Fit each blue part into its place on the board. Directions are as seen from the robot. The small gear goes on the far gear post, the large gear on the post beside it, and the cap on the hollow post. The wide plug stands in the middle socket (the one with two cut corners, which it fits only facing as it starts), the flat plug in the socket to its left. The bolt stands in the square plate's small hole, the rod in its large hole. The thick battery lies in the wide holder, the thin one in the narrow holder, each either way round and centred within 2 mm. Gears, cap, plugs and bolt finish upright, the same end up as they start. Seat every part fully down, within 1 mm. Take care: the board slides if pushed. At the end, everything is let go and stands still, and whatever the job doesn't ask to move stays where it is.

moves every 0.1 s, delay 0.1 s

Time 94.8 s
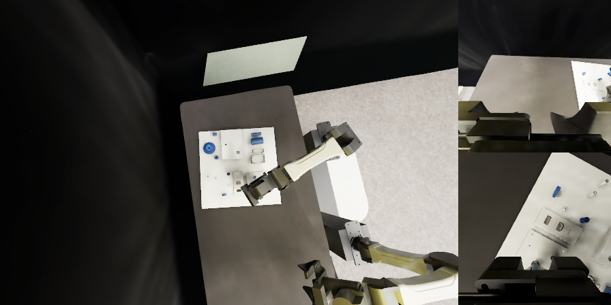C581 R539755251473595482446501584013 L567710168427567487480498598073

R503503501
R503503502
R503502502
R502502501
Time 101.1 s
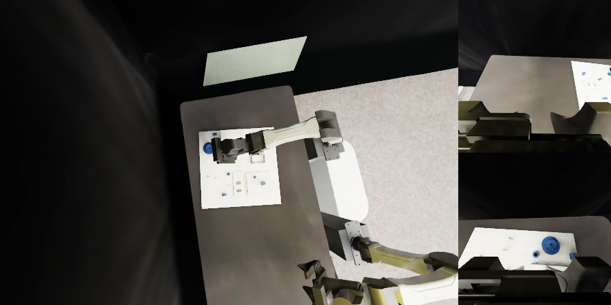C581 R488748287431572492489500599048 L567710168427567487480498598073

R467492526499505504500
R474495522499503503500
R480497518
R481498516
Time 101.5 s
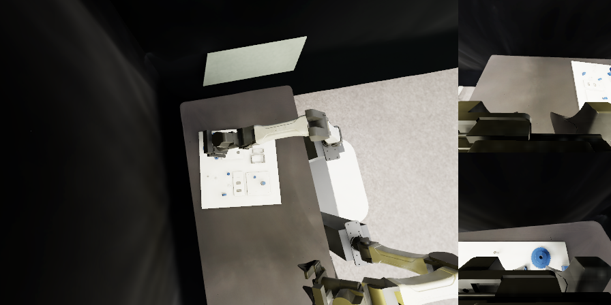C581 R479749293428569495494500600048 L567710168427567487480498598073

R486496513
R493498510500499499500
R498499507
R500498506
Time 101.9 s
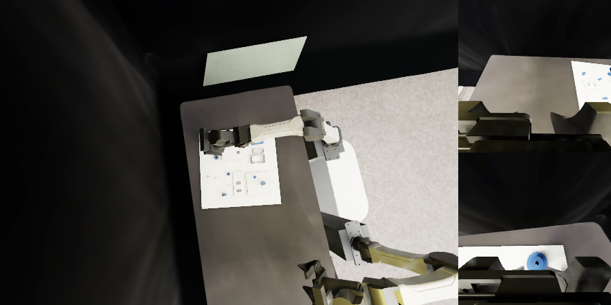C581 R476751295428569496495500600048 L567710168427567487480498598073

R501500506500498498500
R502503506500498497500
R504506506500498496500
R505508506500498495500
R505506506500498495500
R504504506500498496500
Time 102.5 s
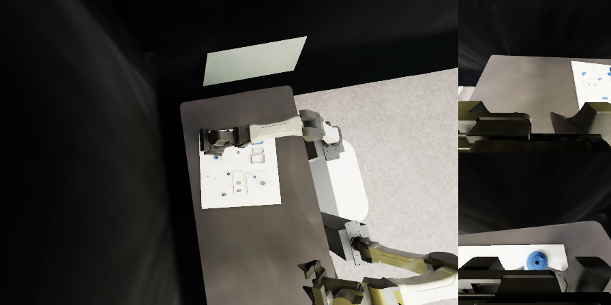C581 R477752295429571496495500600048 L567710168427567487480498598073

R503501506500498497500
R501499506
R501499506
R501499506
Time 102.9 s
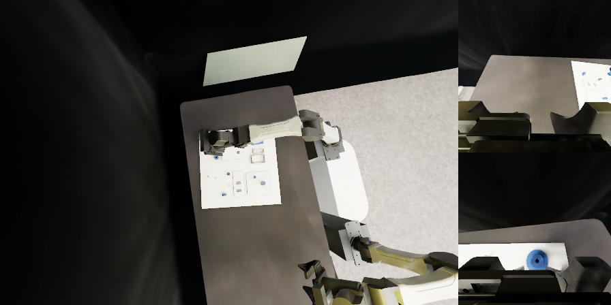C581 R477753295431572497495500600048 L567710168427567487480498598073

R500498505
R499497503
R498496501
R499496498
